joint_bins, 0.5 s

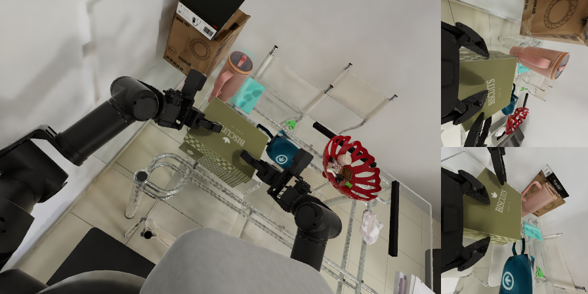R joints -31 -17 15 -88 -50 63 0, 603 -73 126, 56 54 -62, 36 -84 -41, 92. L joints -29 23 -15 -90 65 57 16, 617 111 140, 66 -45 -60, -23 -88 41, 92. Camera 100 100 853, 53 -8 -84, 45 -82 36

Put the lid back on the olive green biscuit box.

122 129 135 140 131 130 127 254 128 127 124 147 124 119 111 255
